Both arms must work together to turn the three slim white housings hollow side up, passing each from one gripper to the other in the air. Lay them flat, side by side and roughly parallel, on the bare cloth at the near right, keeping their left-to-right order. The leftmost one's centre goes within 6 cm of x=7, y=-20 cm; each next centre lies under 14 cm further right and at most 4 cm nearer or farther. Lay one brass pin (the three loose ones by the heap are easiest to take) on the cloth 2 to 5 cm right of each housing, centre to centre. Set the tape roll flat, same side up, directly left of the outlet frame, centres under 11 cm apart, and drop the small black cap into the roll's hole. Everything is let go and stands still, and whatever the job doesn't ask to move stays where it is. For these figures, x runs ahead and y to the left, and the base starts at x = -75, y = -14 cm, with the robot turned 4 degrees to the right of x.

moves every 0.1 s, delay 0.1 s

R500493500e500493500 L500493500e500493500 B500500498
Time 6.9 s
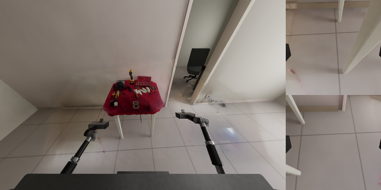C540 R607691400501566575600498500082e612657255 L395706378498567575600501501082e392659234 E500539

R499487500e499486500 L503484501e501486500
R499483500e499482500 L503481501e501482500
R500483499e499482500 L502481500e501482500
R500483499e499483500 L501481500e501483500
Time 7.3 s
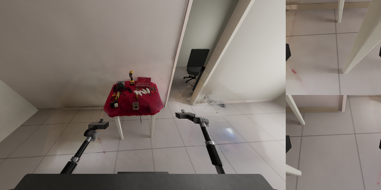C540 R605689396501566575600498500082e610655252 L392705375498567574600501501082e390657231 E500539

R499483500e499483500 L502482501e501483500
R499483500e499482500 L502482501e501482501
R500483500e500482500 L502482500e501482500
R500483500e500483500 L502481500e501483500
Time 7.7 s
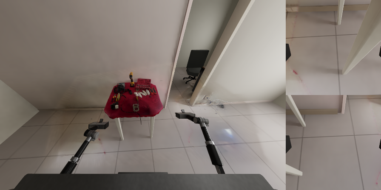C540 R606690396503566575600498498082e607656252 L392706379500567574600501499082e387658235 E500539

R499488500e499488500 L502486501e501488500
R499495500e499494500 L502493501e501494500
Re499497499 L502498500e501497500
Re499497499 Le501497500
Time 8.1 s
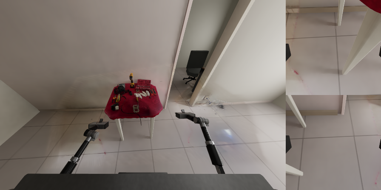C539 R606688395502566575600498500082e610654251 L393703374499567574600501501082e389657231 E500539

Re499497499 Le501497500
Re500497499 L501499501e501497500
L502499501
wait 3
R500494496498500500500 L500492499498500500500
R500488493495500500500 L500484499496500500500
R500477489491500500500 L500470500493500500500
R500468484488500501500 L500459499490500500500
R497456480485500501500 L501445499487501499500
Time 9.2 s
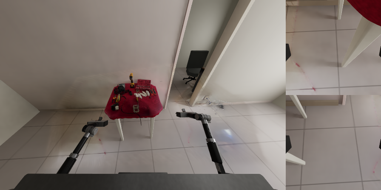C539 R605682390501575566600498500082e610653255 L393695373498574567600501501082e388656237 E500539

R494448477483500500500 L502436499486501499500
R484448476484500500500 L508432500487501500500
R476449477486500500500 L516433499488501500500
R465455478488500500500 L528438498491500499500
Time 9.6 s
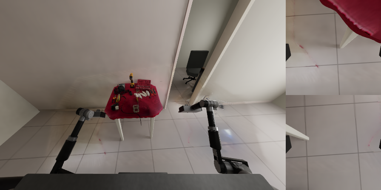C539 R602662378501590544600499500082e609647272 L395670370500588548600500500082e386651260 E500539

R458460480490500500500 L537443497493500499500
R451466481492499501500 L546452494495501500500
R449470483495499500500 L551458493498500500500
R448471482495500500500 L555461492499501500500e543483527
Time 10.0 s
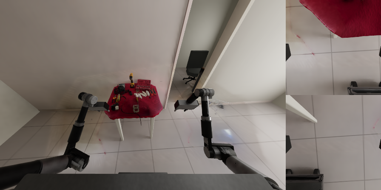C539 R584647369501595530600499500082e598639286 L412648367500592538600500501082e397642281 E500539

R446472481494500501500 L555463491498501499500e542481525
R447472481494499500500 L557464491
R447472481494499500500 L556463491499501500500
R449473481494499500500 L556463491
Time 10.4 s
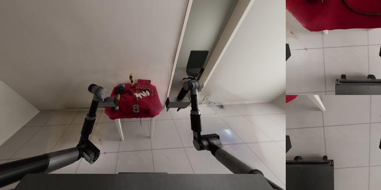C539 R562635360501598520600499499082e583632294 L436632362501594535600499500082e414634292 E500539

R449473481494499501500 L556463491499501500500e530469524
R458477485495500501500 L554464490498500500500e527466524
R465481487496499500500 L552463491498500500500
R475487491e488487507 L547468492
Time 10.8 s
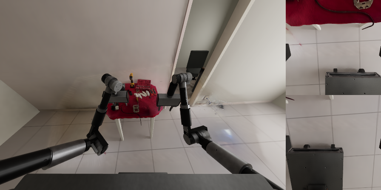C539 R542626352500599512600500500082e569623298 L459617358500595532600500501082e428622301 E500539

R484491495499500500500e497491506 L539473493e519472513
R494496498 L527481495499501500500e504478514
L516488498
L507494499
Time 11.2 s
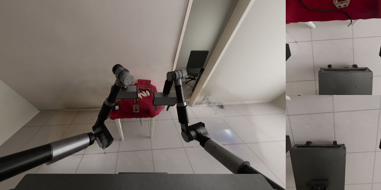C539 R536622350501600510600499500082e566620300 L474608356501595531600499500082e437612306 E500539

L502497499e497497503
Le496498503
hold
hold
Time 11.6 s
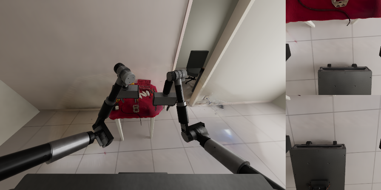C539 R536623350501600510600499500082e566620300 L475607355501595530600499500082e437610307 E500539

hold
B505499501
B510498501
B515497502
B518497502
B519496502
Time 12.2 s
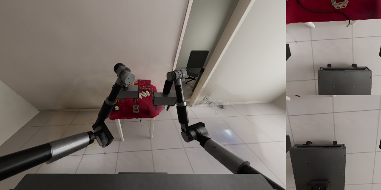C539 R536623351501600510600499500082e566620301 L475607356501595530600499500082e437610307 E500539

B519496501
B519496502
B519496502
B519496502
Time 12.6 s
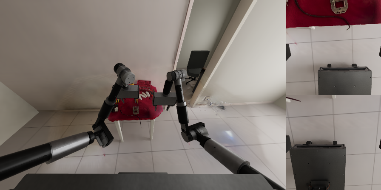C540 R533621356501600510600499499082e562618305 L472606361501595530600499499082e433609313 E500539

B519496502
B519496501
B519496501
B519496501
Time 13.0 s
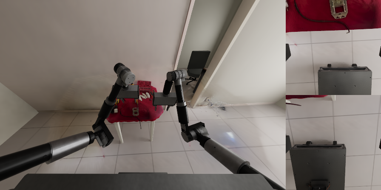C539 R536621353501600510600499501082e566619304 L474606358500595530600499501082e437609309 E500539

B519495502
B519495502
B519495502
B519496502
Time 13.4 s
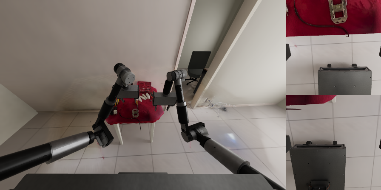C539 R536622353501600510600499499082e564619303 L474606358501595530600499499082e436609310 E500539

B519496502
B519496501
B519496502
B519496502
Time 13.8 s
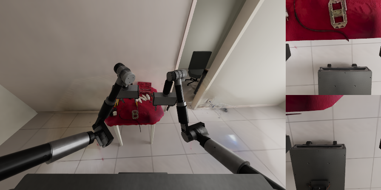C540 R538622354501600510600499500082e568619304 L477607359501595530600499500082e439610310 E500539

B519496502
B519496502
B519496502
B519495501
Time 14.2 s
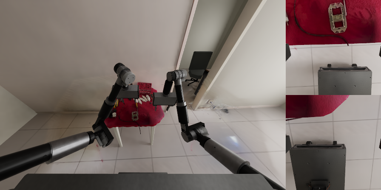C539 R538623353501600510600499501082e568620304 L477607358500595530600499501082e439610309 E500539

B519495501
B519495502
B519496502
B519496502
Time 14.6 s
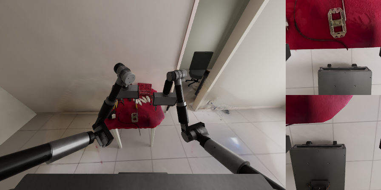C539 R540622353501600510600499500082e570619303 L479607358501595530600499500082e441610310 E500539

B519496502
B519496502
B519496502
B519496502
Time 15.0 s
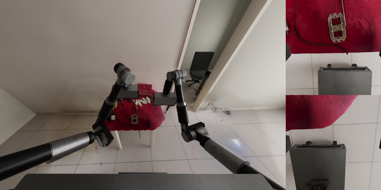C540 R537627354501600510600499500082e566624304 L475611358500595530600499501082e437614310 E500539

B519496501
B519495501
B519495501
B519495502
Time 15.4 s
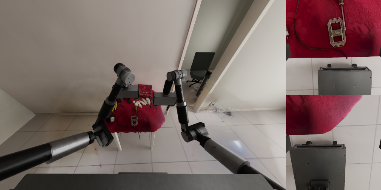C540 R538622353501600510600499500082e568619303 L476607358501595530600499500082e439610310 E500539

B520496502
B520496502
B520496502
B519496502
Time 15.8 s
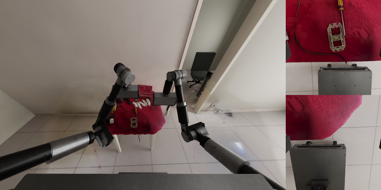C539 R536622354501600510600499500082e565619304 L474606359501595530600499500082e436610311 E500539

B519496502
B519496501
B519496501
B519496502
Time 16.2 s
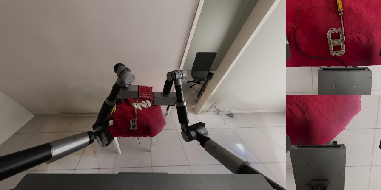C539 R536623353501600510600499499082e565620303 L474608358501595530600499499082e436611310 E500539

B519495502
B519495502
B519495502
B519496502
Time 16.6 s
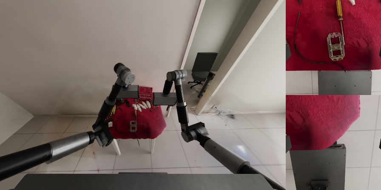C540 R536622351501600510600499499082e565619301 L474607357501595530600499499082e436610309 E500539

B519496502
B519496502
B519496501
B519496501
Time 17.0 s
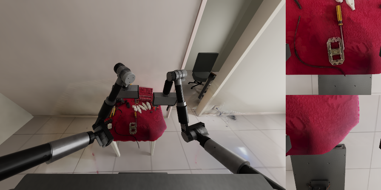C539 R536623351501600510600499500082e565620301 L474608356501595530600499500082e436611308 E500539

B519496502
B519496502
B519495502
B519495502
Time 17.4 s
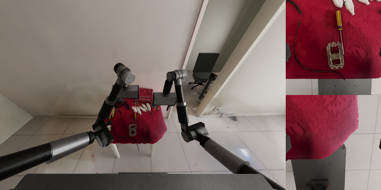C539 R535620355501600510600499500082e564617305 L473604359501595530600499500082e435607311 E500539

B519495501
B519496501
B519496502
B519496502
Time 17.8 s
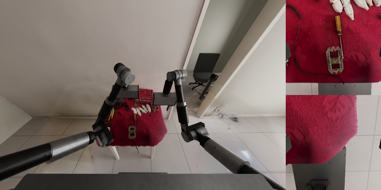C539 R537623353501600510600499500082e567620303 L476607358501595530600499500082e438610310 E500539

B519496502
B519496502
B519496501
B519496501
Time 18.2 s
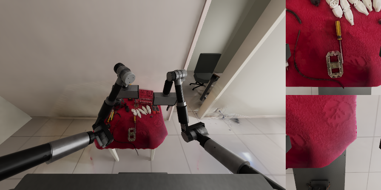C539 R536625356501600510600499500082e565622306 L474609361501595530600499500082e436612313 E500539

B519495502
B519495502
B519495502
B519496502
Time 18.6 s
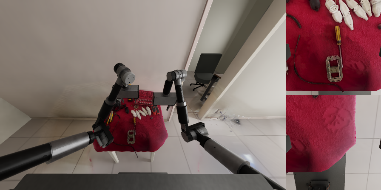C539 R537623354501600510600499500082e566620303 L475608358501595530600499500082e437611310 E500539

B519496502
B519496502
B519496502
B519496502
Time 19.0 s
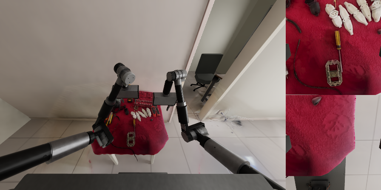C539 R536622354501600510600499499082e565619304 L474606359501595530600499499082e436610311 E500539

B519496501
B519495501
B519495502
B519495502
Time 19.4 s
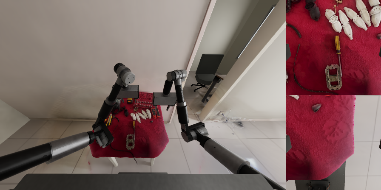C539 R536620355501600510600499499082e565617304 L475605360501595530600499499082e436608312 E500539

B519496502
B519496502
B519496501
B519496501
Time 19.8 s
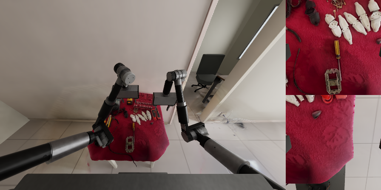C539 R533623351501600510600499501082e563620301 L472607355500595530600499501082e434611306 E500539

B519496502
B519496502
B519495502
B519495502
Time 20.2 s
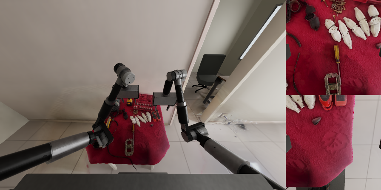C540 R539621352501600510600499500082e569618302 L477605356500595530600499500082e440608308 E500539

B519495501
B519496501
B519496502
B519496502
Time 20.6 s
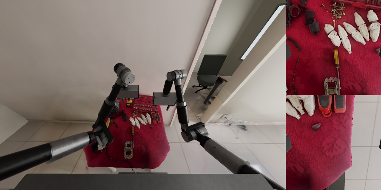C539 R536620352501600510600499500082e565617302 L474604357501595530600499500082e436607309 E500539

B519496502
B514496501
B509497501
B505498501
